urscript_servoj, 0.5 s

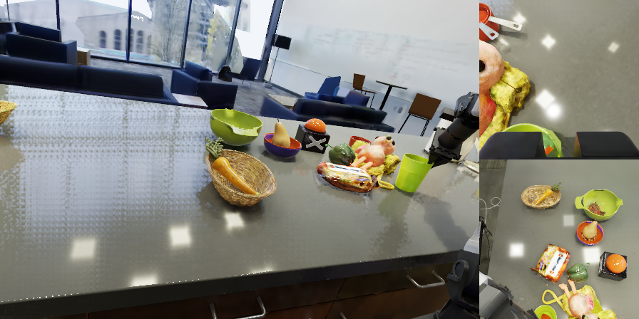R joints -44 119 109 -40 -1 4, 380 -359 97, 47 -43 -77, -73 -68 -6, 4. Camera -133 549 344, 83 -39 -40, -33 -92 21
servoj([-0.7660, 2.0790, 1.9005, -0.6957, -0.0122, 0.0747])
rq_move(241)

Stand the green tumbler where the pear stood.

servoj([-0.7641, 2.0742, 1.8914, -0.6728, -0.0126, 0.0685])
rq_move(132)
